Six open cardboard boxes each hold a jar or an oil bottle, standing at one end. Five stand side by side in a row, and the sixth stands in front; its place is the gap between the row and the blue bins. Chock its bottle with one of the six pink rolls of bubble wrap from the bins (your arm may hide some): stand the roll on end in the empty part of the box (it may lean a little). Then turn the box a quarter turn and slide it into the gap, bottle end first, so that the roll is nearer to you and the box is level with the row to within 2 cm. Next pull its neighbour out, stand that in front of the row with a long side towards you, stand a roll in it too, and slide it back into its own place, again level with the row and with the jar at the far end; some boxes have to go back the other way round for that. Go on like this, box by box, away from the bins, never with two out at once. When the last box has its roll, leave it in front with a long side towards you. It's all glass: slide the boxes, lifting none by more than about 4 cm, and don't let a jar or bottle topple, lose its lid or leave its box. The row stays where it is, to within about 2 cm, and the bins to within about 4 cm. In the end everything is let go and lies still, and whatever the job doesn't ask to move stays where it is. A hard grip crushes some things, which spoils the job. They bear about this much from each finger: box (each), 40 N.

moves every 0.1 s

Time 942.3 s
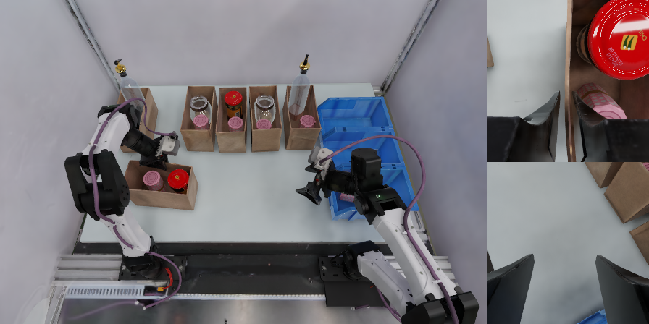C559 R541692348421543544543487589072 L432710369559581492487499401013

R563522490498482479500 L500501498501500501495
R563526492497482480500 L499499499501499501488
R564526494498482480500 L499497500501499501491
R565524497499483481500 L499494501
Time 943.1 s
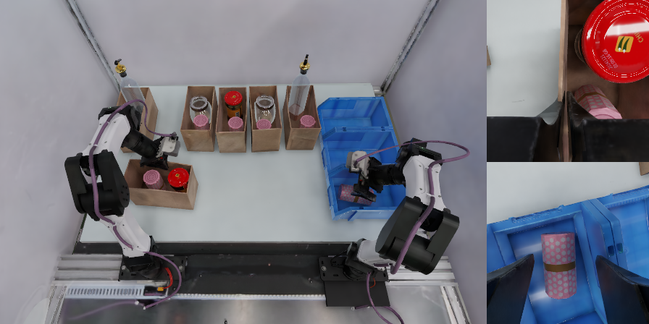C559 R584710353440574530525481595072 L432711369558581493491499400003

R524507499498494494500 L486477516503472498498
R510501497498496498500 L481477519503463497498
R502498497497497501500 L481479518503458495498
R498495497497498502500 L482483513501454493498
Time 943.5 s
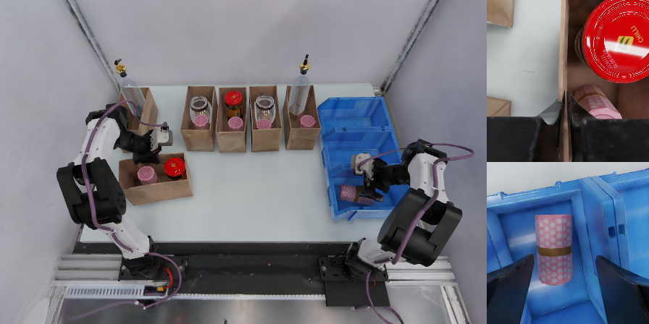C559 R588712353443577529521480596072 L425708374555582515522503403003

R497495497497498503500 L482486513501453492498
R497495497497498503500 L481485513502452493498
R496496496497498503500 L480484514503451494498
R496496496497499503500 L479483514505451495498
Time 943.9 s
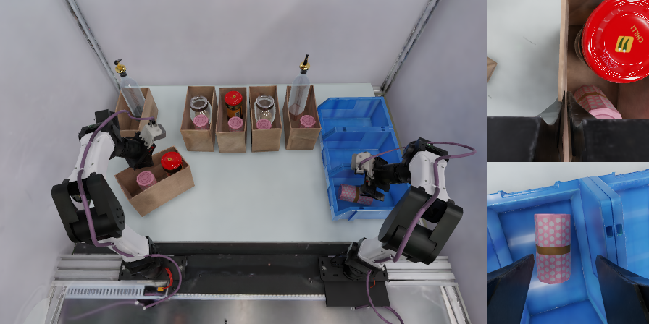C559 R589711353443577527520481596072 L419709373545583534562499421003

R496498496498500503500 L478483513506451495498
R497498497 L478483512507451496498
R498499499 L478482513508450497498
L479481515509452498498
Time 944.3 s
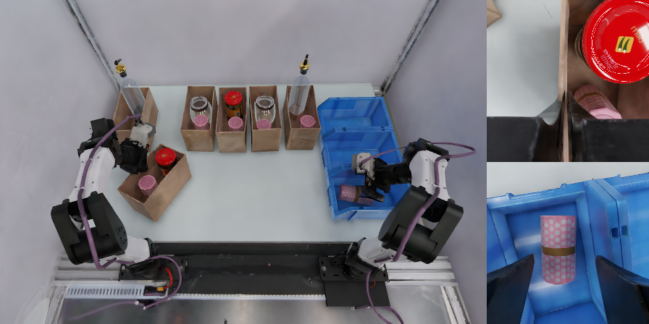C559 R588711352441577525520483597072 L414709369527584547589497455003

R499499502 L479481517510453499498
R499499502 L482482520511460500498
R500499502 L485483522511466501498
R500499502 L487484523511476502498
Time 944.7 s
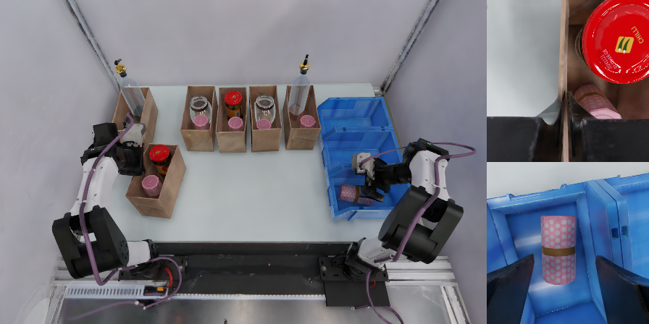C559 R588711352441577526520483597072 L413709367511585552599495487003

L488484523511482503498
L487484523511488504498
L487485523511491505498
L487485523511493505498
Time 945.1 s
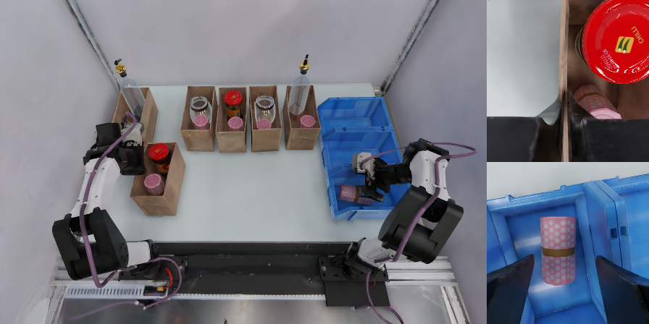C559 R588711352441576526521483596072 L413709367507585552600494495003

L487485523511494505498
L487484523511495505498
L488485523511496505498
L491485522511498504498
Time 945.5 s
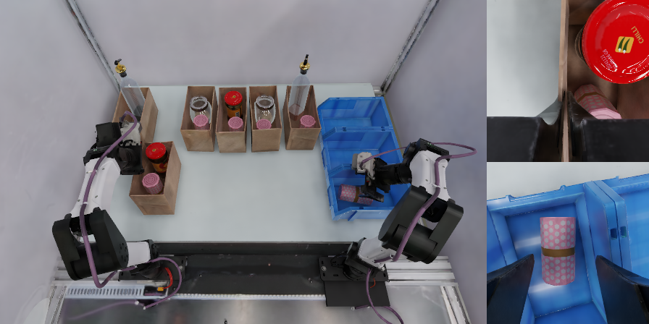C559 R588711352441576526521483596072 L410709368501585553600499500003

L497485521511500501498
L500487519510501500498
L501489515508501499498
L502491511506502499498
